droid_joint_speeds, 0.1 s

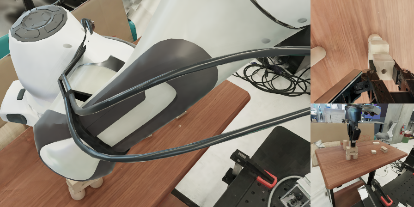R joints 5 19 11 -125 -7 144 -59, 541 161 99, 1 0 -100, -99 17 0, 29. Camera 199 333 749, 41 -45 -79, -74 -67 0

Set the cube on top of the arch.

[0.00, 0.02, 0.00, 0.00, -0.01, 0.03, -0.01, 0.93]
